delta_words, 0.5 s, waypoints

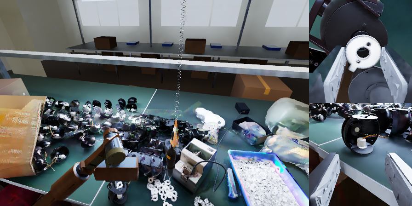R -85 636 197, -45 12 88, 89 2 45, 33. L -149 593 344, -6 100 5, 100 5 2, 26. Base. Camera 713, -1 52 86, 100 1 0

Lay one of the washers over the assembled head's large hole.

R tipaway 0 close 1 L down 24 away 1 tipaway 0 close 3 B500500500
